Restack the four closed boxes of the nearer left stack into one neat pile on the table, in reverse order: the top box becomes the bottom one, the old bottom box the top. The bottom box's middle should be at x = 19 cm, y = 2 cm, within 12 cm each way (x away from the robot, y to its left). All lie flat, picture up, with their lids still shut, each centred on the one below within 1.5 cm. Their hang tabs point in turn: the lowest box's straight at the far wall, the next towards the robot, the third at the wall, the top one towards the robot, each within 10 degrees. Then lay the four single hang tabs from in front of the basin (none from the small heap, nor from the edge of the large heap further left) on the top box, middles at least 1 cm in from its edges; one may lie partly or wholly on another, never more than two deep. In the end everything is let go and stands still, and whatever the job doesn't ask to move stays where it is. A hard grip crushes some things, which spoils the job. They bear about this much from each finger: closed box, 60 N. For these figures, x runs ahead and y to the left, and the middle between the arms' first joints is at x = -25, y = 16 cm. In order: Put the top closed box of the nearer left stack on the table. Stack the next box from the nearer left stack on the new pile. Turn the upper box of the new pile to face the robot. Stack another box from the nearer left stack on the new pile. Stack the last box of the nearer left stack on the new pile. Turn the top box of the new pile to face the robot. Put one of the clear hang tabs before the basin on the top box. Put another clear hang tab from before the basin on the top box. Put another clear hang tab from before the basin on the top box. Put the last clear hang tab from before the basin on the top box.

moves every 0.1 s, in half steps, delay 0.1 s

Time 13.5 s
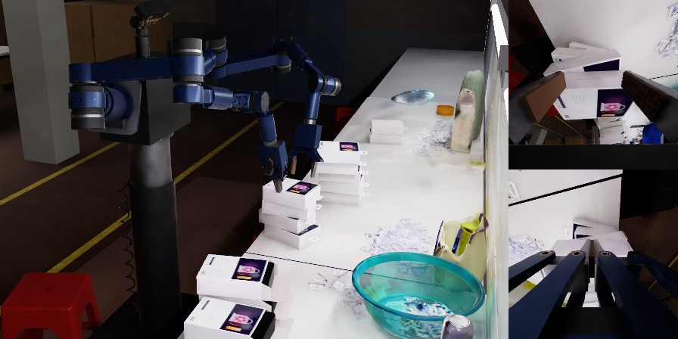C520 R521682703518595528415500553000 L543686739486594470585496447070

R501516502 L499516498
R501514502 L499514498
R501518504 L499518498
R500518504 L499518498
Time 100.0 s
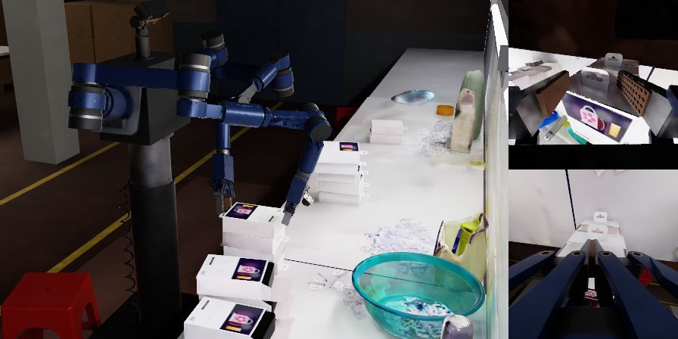C520 R524687657476593527465518408000 L476689674502587451531546583061

R504478500 L498478501
R504478499 L498478501
R504478499 L498476501
R502478499 L500476500
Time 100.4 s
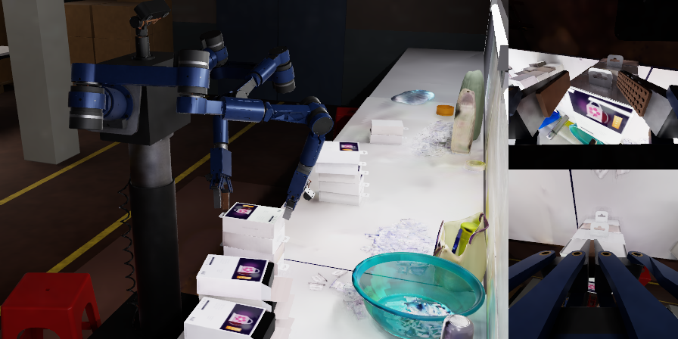C520 R525682657475593527466518408000 L475684674502587451531546583061

R500486500 L500486500
R500496500 L500496500
hold
hold
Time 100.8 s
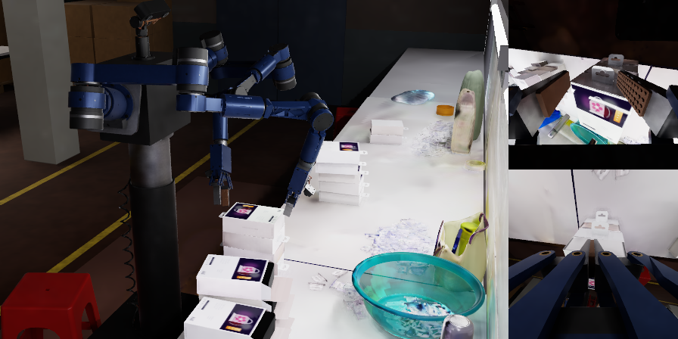C520 R525681657476593527466518408000 L475683674502587451531546583061

hold
R506492498500512500540 L504492505501502497500
R512484498501522502540 L510486511504504494500
R518486496501526502540 L514486516504504494500
R518492498501528502530 L515490518504504494500
R518492496501528504517 L516494520506506493500
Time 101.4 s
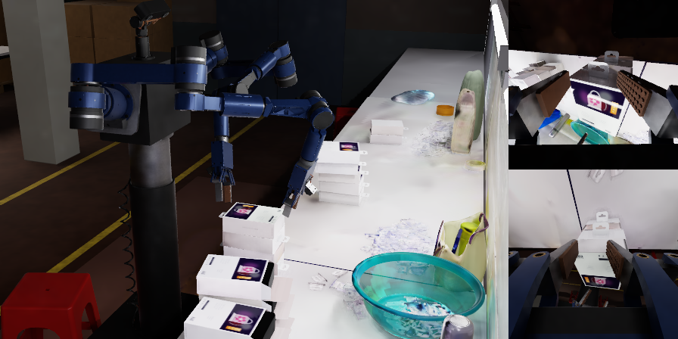C520 R527678656479593532448517416047 L478680677505589454535542584061

R518492496501528504509 L516494520506506493500
R518494498501530502500 L516492520504504492500
R518494496501530502500 L516492520505504492500
R518492496501530504500 L517492522506506493500
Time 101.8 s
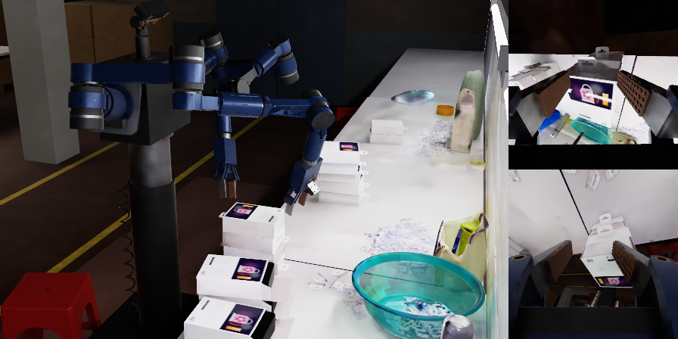C520 R531676656485592536431516430054 L481679682508590458541536584061

R518492498501532504500 L516492520506506493500
R518494498501532504500 L516494520505506492500
R517494494501532504500 L516492520505506492500
R518492496501532502500 L516492520505506492500
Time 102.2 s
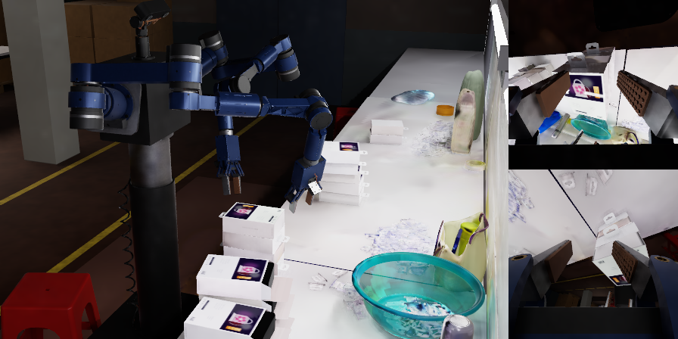C520 R535675655492591540415515449054 L485677686511591461546530584061

R519492495503532501500 L516492520505506492500
R519492495503532503500 L514494520506506493500
R517492494501532504500 L516494520506506493500
R518494496501532502500 L516492520505504492500
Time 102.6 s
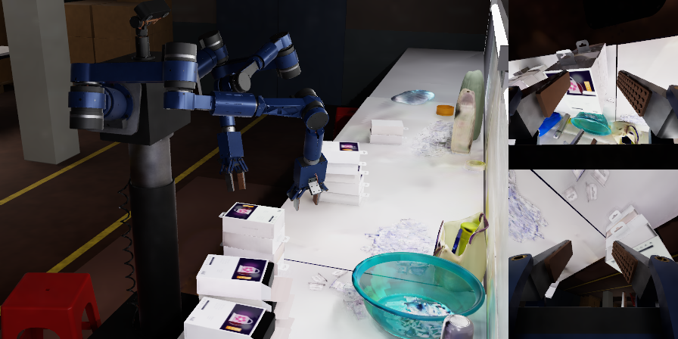C520 R539673655500590543405513473054 L488676690515592465552523582061

R518494496501532502500 L516492520505504492500
R517492494501532504500 L516492520505506492500
R518490496501532504500 L516492520506506493500
R516488496501532504500 L513488517506506493500
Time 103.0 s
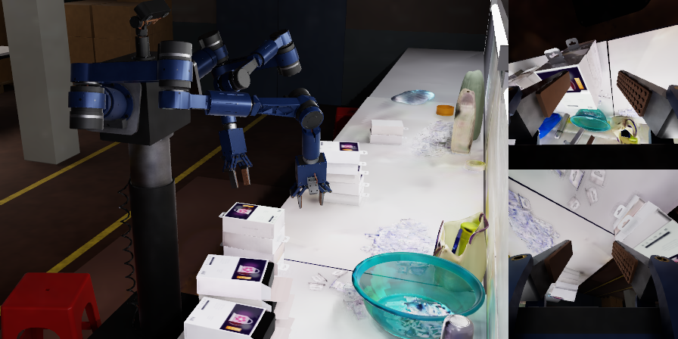C520 R543672654508590543401510498054 L491674695519593468556516581061

R514484497501532502500 L514484516505506492500
R513482495501530502500 L512482515505506492500
R513480495501528502500 L511480513506506493500
R514480497501530502500 L511480513506506493500
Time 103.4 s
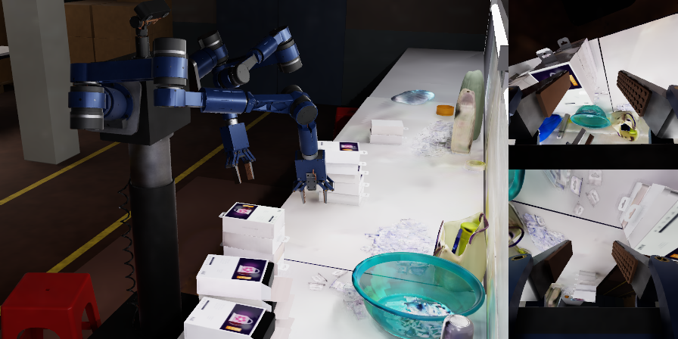C520 R546668653516590540403508522054 L494671698523593472560509579061

R514480497501528502500 L511480513505504492500
R513478495501526502500 L511480513504504492500
R512478498501528504500 L511480513504506494500
R512480498501526502500 L512478515506504493500
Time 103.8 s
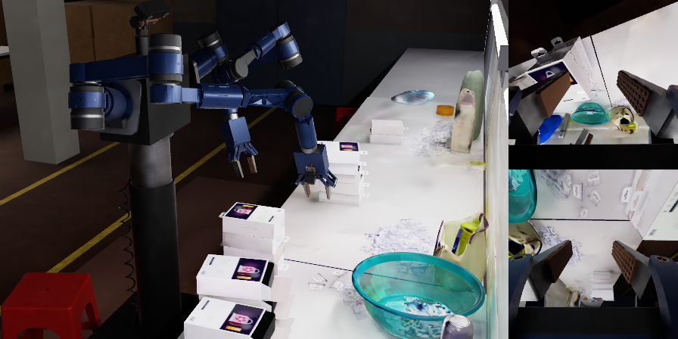C520 R548664653523590537410505543054 L496667701527593474563503577061

R514480497501524502500 L509478514504504494500
R508488499501514502500 L507488506
R503496501 L503498501
hold
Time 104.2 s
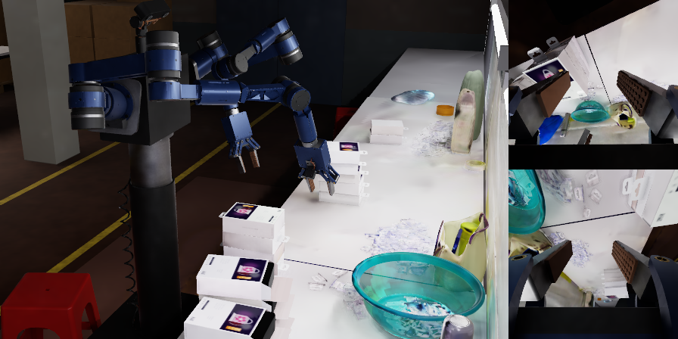C520 R550662652526590534415504553054 L498664703529593475565500576061

hold
L508498505
L527494522
L550490543
L566488563
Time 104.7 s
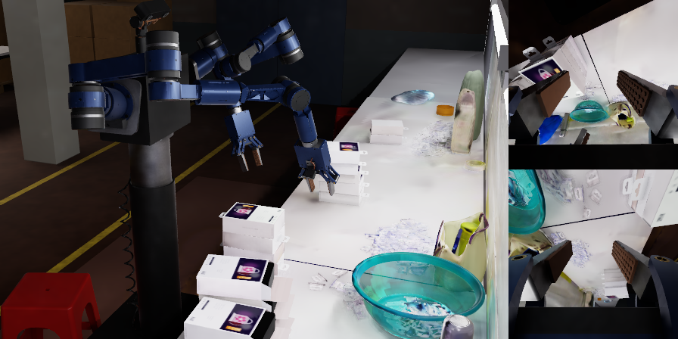C520 R550662652526590534415504553054 L503663708529593476565500576061

L574488579
L571490589
L563494590
L550498582
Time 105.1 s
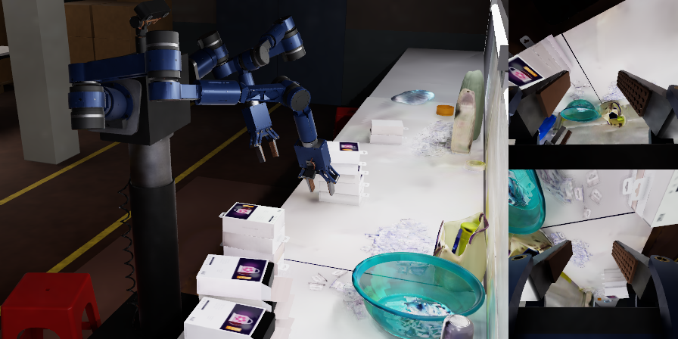C520 R550662652526590534415504553054 L517661725528593476565500576061

L533500567
L520500542
L508500516
L501500504
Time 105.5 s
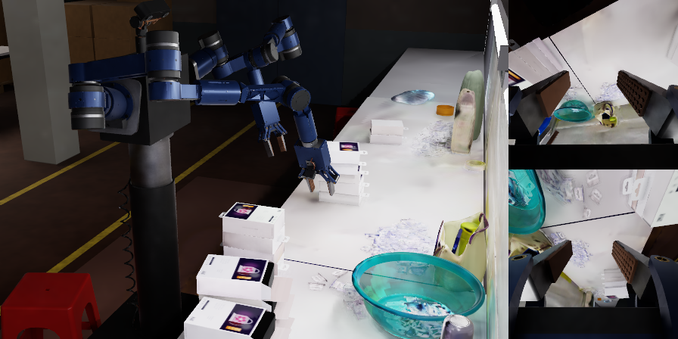C520 R550662652526590534415504553054 L522661735529593476565500576061

hold
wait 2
R505516496498502501500
R515558488496514501500
R523610481497526503500
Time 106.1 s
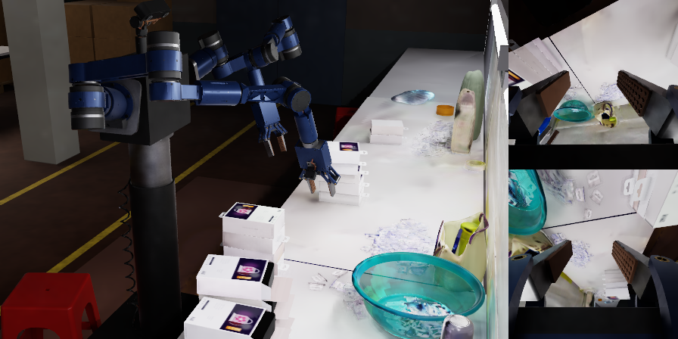C520 R552666651528591532418505557054 L522661735529593476565500576061

R521652482498534505500
R510678488498538505500
R496686500500534504500
R479678512503530503500
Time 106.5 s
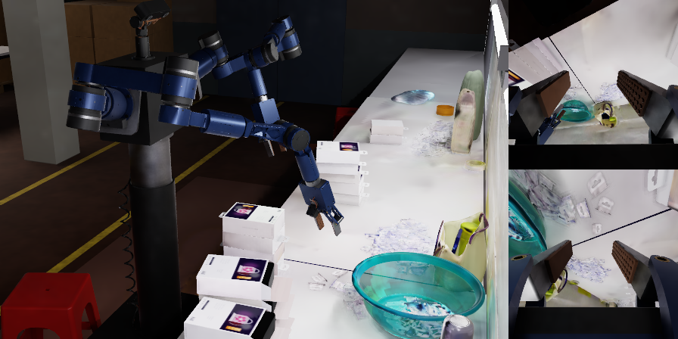C520 R556701647533592522437504577054 L522661735529593476565500576061

R468656523505526502500
R466622523505518502500
R475572518505510502500
R488528509
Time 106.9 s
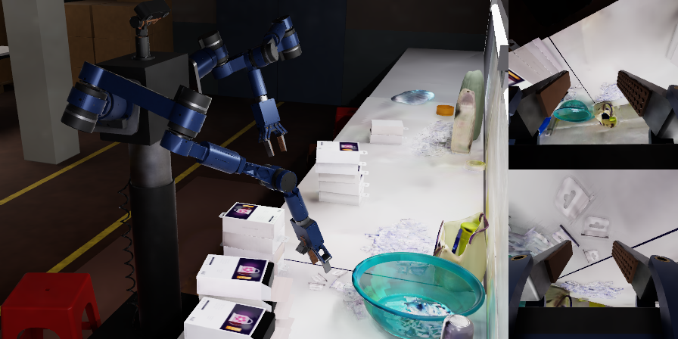C520 R550726652535591521449500586054 L522661735529593476565500576061

R499506503
hold
hold
hold
